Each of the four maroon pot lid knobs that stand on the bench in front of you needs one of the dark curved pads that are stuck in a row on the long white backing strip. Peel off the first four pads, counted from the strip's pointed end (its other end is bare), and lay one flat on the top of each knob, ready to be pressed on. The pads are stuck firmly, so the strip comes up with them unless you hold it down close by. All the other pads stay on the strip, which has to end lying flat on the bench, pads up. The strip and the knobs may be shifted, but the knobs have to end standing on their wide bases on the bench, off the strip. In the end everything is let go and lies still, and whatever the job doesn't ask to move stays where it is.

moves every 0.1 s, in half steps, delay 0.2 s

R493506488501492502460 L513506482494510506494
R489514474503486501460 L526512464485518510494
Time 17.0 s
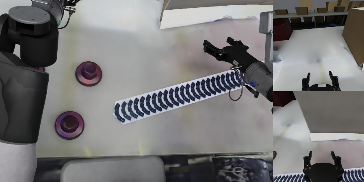C567 R594636335478556580597502526070e624630208 L486633354505556583600500493071e472625224

R489524463502484499460 L535518450482522514500
R487528457500482500460 L540516447482524514500
R490524464500486500472 L533514455488518511500e460480494
R490524464502486499488 L533514455488518511500e455476497
R485524458503484501500 L536518447485522515500
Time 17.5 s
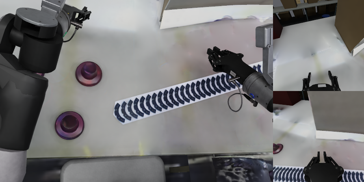C567 R590640328467554577592502538000e631627201 L495638343513568572597507476065e464621224

R489524463500488500500 L530512455486518512500
R489524463500486500500 L527512456487518514500e434442517
R486522460501484502500 L532514449485520515500
R490526464500486500500 L527514456489518513500
R488526464500486500500 L529512457489520513500
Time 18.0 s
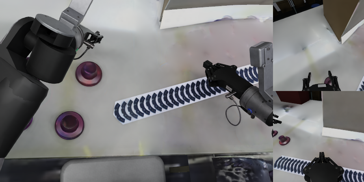C567 R586644320457552574587502549000e636623194 L503642331517577561591511461065e452612225

R486526460501484502500 L536516447485522515500e461436537
R488526464500486500500 L528512458487518514500e469442535
R487528466500488500500 L526510459489518513500
R479526464503484501500 L534514453487520514500
R482526466500486500500 L531512456488518511500e489452540
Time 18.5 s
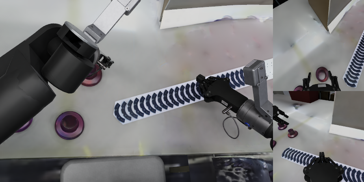C567 R582649312447550569580502560000e641618188 L511646319518586548582513444065e443599232

R480526467500486500500 L529510460489520513500e493448547
R473526467501484502500 L531514452485522515500
R478526471500486500500 L530512459489518513500
R475526475500486500500 L533512460490518512500
R468526474503482501500 L537516451486522512500e518454556
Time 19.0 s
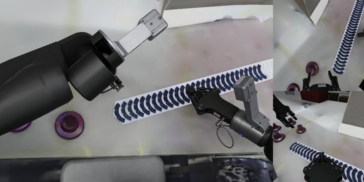C567 R576654304438548562572502570000e644615186 L520650307516593532570513430065e442588242

R473524478503486501500 L532514458488520511500e518456551
R471522484503486501500 L527520465489520513500
R463522486501484502500 L530530459486520512500
R468520490501486502500 L530530462485518510500
R473514496503488501500 L518530475488516511500e534470543
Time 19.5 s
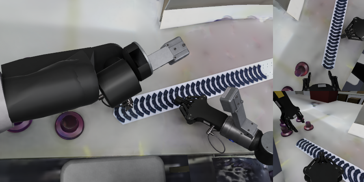C567 R568661298429546553561501580000e646615189 L529656294510598517554509416065e448580255

R477512499503488501500 L512532485489516510500
R478510500503490501500 L508530489491514509500
R482508500503492501500 L506524490492510506500
R488504499 L503512494496506505500
R492502502500494500500 L501510497496506505500e517468520
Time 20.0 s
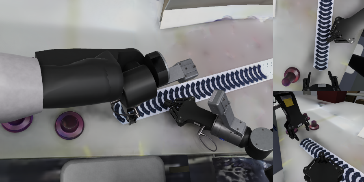C567 R562664297424544547553500585000e645618193 L533664289505600506543504410065e455575263

R489502501500494500500 L500514500496508505500e522462525
R490502503503494501500 L496514505497508506500
R489504501503494501500 L498514501496506505500
R492504502502494499500 L502514499496508505500
R492502502502494499500 L501514497494508506500e530464523
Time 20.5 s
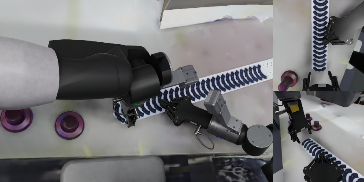C567 R559665297422544544549500587000e645619196 L533667288502600502538501407065e460570268

R495502503 L501510497495504503500e524462519
L495500507
L497500504
hold
hold
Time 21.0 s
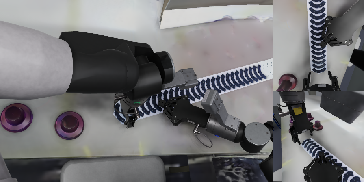C567 R558666297421544542547499588000e645619197 L533669288500600499535499406065e464567271

R498514501 L498508501
R497528499 L498514501
R497532499 L497516499e516480509
R498524501 L499514498e521470514
R499512503 L496506505
R499510503 L496508502
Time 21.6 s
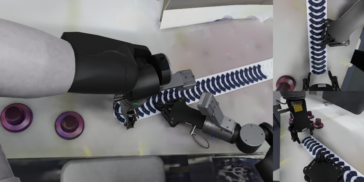C567 R558671297420544542546499589000e644620198 L533671288500600499535499406065e465565272

R499512503 L500512500e519478510
R501516502 L499516498e524474512
R501512502 L495512503
R501514502 L496512502
R502518499 L500512500
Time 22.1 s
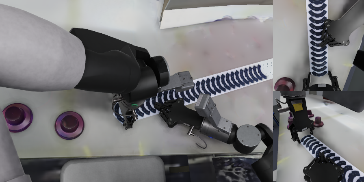C567 R558673297420543542546499589000e643621199 L533674288500600499535499406065e469561274

R504518498 L501508497e512492505
R505518497 L501504497e511490503
R505518497
R504518495
R506518494
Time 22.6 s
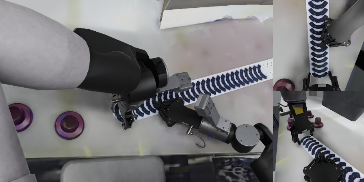C567 R557673298420542543546498589000e643621199 L533676288500600499534500406065e471560275

R506518494
R506516494
R506518494
R506518494 L500500500500500500489
R506518494 L500500500500500500489
R506518494 L500500500500500500492
R506518494 L499500503502500499494
R506516494 L499492503502500499494
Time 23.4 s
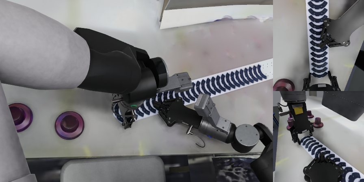C567 R557673298420542543546498589000e643621199 L533675288500600499535499406061e471559275

R506518494 L498484501501500502494e505480502
R506518494 L499470503501500502504e503468501
R506518494 L499462503
R506518494 L493448499
R506518494 L485438497
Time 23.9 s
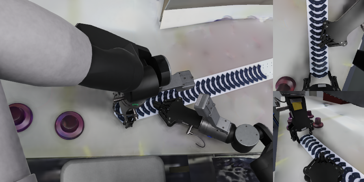C567 R557673298420542543546498589000e643621199 L533671288500600499535500406061e471555274

R506518494 L492458502
R506518494 L498482505e498480496
R506518494 Le504490500
R506518494
R506518494
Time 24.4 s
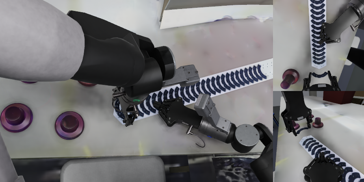C567 R557673298420542543546498589000e643621199 L531663288499600500535500406061e468549272

R506518494
R506518494
R506518494
R506518494 L477484492
R506518494 L453470484
R506518494 L433478481
R506518494 L428490479
R506518494 L426498476
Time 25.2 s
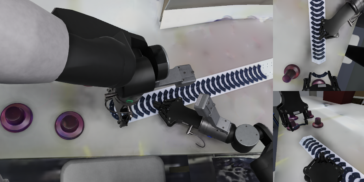C567 R557673298420542543546498589000e643621199 L525660286499600500534500406061e463546269

R506518494 L430500478
R506518494 L440502480
R506518494 L450502483
R506518494 L462502488e461514464
R506518494 L470508491e466524470
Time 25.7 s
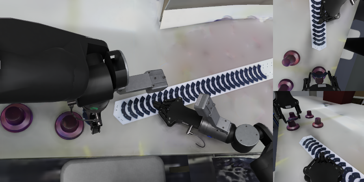C567 R557673298420542543546498589000e643621199 L509659281499600500534500406061e450543259

R506518494 L481512490
R506518494 L484514491
R506518494 L485512492
R506518494 L485510492e482520483
R506518494 L487510493e481522481
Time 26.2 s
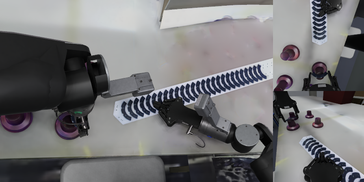C567 R557673298420542543546498589000e643621199 L502661279499600500534500406061e444546253

R506518494 L490510494
R506518494 L490508494
R506518494 L491506496
R506518494 L496504497e494508492
R506518494
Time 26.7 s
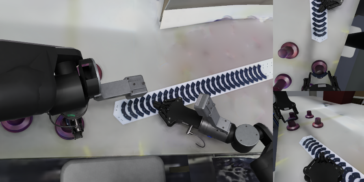C567 R557673298420542543546498589000e643621199 L500663278499600500534500406061e441549250

R506518494
R506518494
R506518494
R506518494
R506518494
R506518494 L499502498
R506516494 L499506498
R506516494 L500506500
R506516494 L498504501
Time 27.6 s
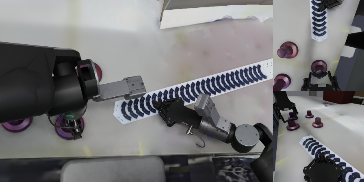C567 R557673298420542543546498589000e643621199 L500664278499600500534500406061e441550250

R506516494 L499500503500500500514e494510494
R506516494 L499500503500500500505e494510494
R506518494 L501492502
R506518494 L500484500
R506516494 L527478508
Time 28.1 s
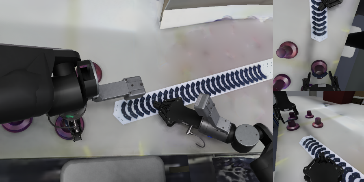C567 R557673298420542543546498589000e643621199 L500664278499600499535500406066e441552250

R506516494 L555474518
R506518494 L543484518
R506518494 L545496517
R506516494 L558504519e551496554
R506516494 L575504526e568490564
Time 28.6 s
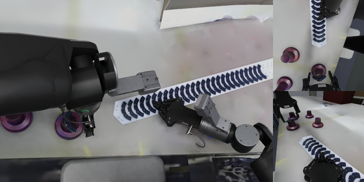C567 R557673298420542543546498589000e643621199 L508660280499600499535499406066e445551255

R506518494 L542502521
R506518494 L546502519
R506518494 L560506520e562492544
R506516494 L576506523e578486549
R506516494 L542502521
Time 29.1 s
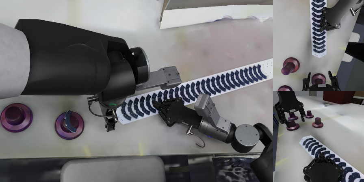C567 R557673298420542543546498589000e643621199 L523661284500600498536499407066e457551266

R506518494 L542514519
R506518494 L548526518
R506518494 L549526512e557508526
R506518494 L531530506e544504520
R506516494 L514532506
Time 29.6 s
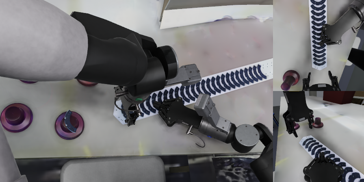C567 R557673298420542543546498589000e643621199 L535665289500600499535499406066e470552274

R506518494 L508532503
R506518494 L508526498
R506518494 L506516499
R506516494 L504514498
R506518494 L504514498
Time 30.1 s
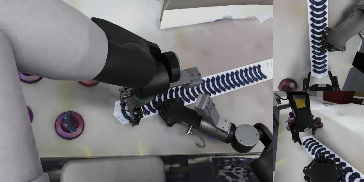C567 R557673298420542543546498589000e643621199 L537671290499600500535500406066e476554276

R506518494 L503516496
R506516494 L502516499
R506516494 L502514499
R506516494 L503512496
R506516494 L504506498
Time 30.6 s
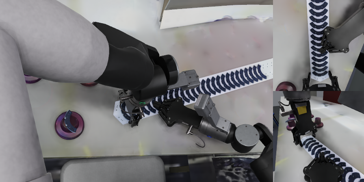C567 R557673298420542543546498589000e643621199 L537675290499600500535500406066e477556277

R506516494
R506518494
R506518494
R506516494
R506516494
R506518494
R506518494
R506516494 L502500499500500500488
R506516494 L500500500500500500488
R506518494 L500500500499500498491
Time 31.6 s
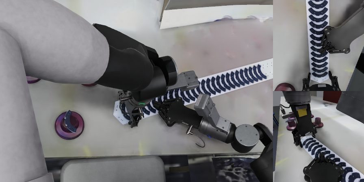C567 R557673298420542543546498589000e643621199 L537675290499600500535500406065e478557277

R506518494 L500500500500500500494
R506518494 L500492500500500500494
R506518494 L501484502500500500494
R506518494 L501470502500500500504
R506518494 L498462501
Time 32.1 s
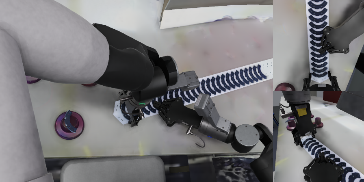C567 R557673298420542543546498589000e643621199 L537674290499600499535500406061e477556277

R506518494 L493448499
R506518494 L485438497
R506518494 L494456501
R506518494 L499482503
R506518494
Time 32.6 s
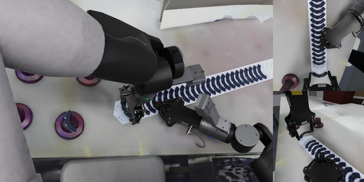C567 R557673298420542543546498589000e643621199 L536663290499600500535500406061e474549275

R506518494
R506518494
R506518494
R506518494
R506518494
R506518494
R506518494
R506518494 L487486514
R506518494 L472472528
R506518494 L457478547
R506518494 L450490556
R506518494 L453498548e488480490
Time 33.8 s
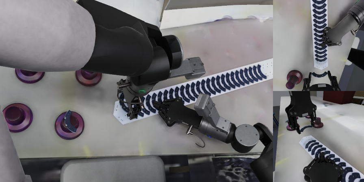C567 R557673298420542543546498589000e643621199 L532660293500600499534499406061e471546273

R506518494 L455498547e491482491
R506518494 L448498552
R506518494 L455500547
R506518494 L459502542
R506518494 L463504537e484512495
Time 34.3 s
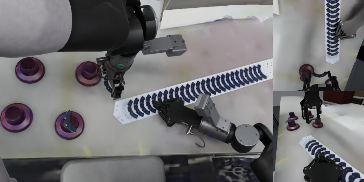C567 R557673298420542543546498589000e643621199 L520659306499600499534499406061e467543271

R506518494 L465504537e481518494
R506518494 L478506523
R506518494 L484510517
R506518494 L487514514
R506518494 L487514509
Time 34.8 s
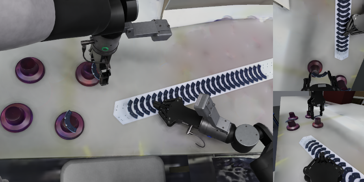C567 R557673298420542543546498589000e643621199 L513660313500600500534500406061e464545270

R506518494 L490512507e488522499
R506518494 L490512507e487524498
R506518494 L494512506
R506518494 L493512508
R506518494 L495508507
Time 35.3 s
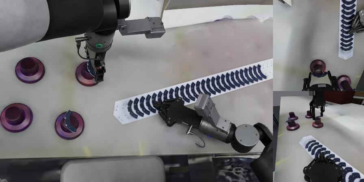C567 R557673298420542543546498589000e643621199 L511662315499600500534500406061e463548270

R506518494 L496506502
R506518494 Le495510498
R506518494 Le494510497
R506518494
R506518494
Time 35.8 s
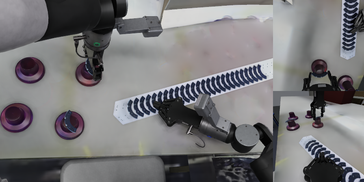C567 R557673298420542543546498589000e643621199 L510663316499600499534500406061e463549270

R506518494
R506518494
R506518494
R506518494
R506518494
R506518494 L500502500
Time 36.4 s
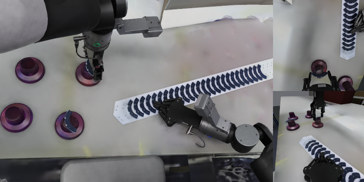C567 R557673298420542543546498589000e643621199 L510663316499600499535500406061e463550270

R506518494 L500506500
R506518494 L500506500
R506518494
R506518494 L501500502502500499514
R506518494 L501500502502500499505
R506518494 L499492498
R506518494 L500484500
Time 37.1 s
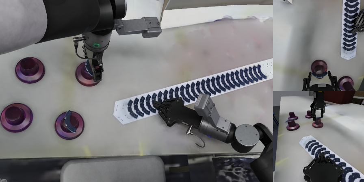C567 R557673298420542543546498589000e643621199 L510664316499600500535500406067e463550270

R506518494 L523476483
R506518494 L545474465
R506518494 L538484473
R506518494 L538496473
R506518494 L548502463
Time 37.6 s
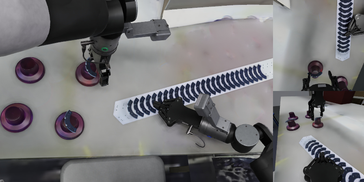C567 R557673298420542543546498589000e643621199 L515660312500600500535500406066e463550270

R506518494 L563504449
R506518494 L543504466e525490514
R506518494 L543504466e533482514
R506518494 L543502466
R506518494 L557504454
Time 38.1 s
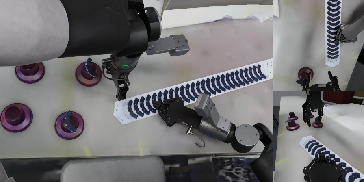C567 R557673298420542543546498589000e643621199 L526661304501600499536499407066e466551272

R506518494 L541504467
R506518494 L540516468e544486515
R506518494 L541526467e555486518
R506518494 L534526471
R506518494 L520530483
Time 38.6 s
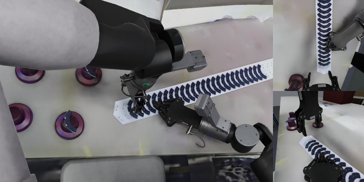C567 R557673298420542543546498589000e643621199 L537663295501600500536499407066e473552275

R506518494 L510534488
R506518494 L503532494e519512506
R506518494 L504526495e519508506
R506518494 L501516497
R506518494 L499514498
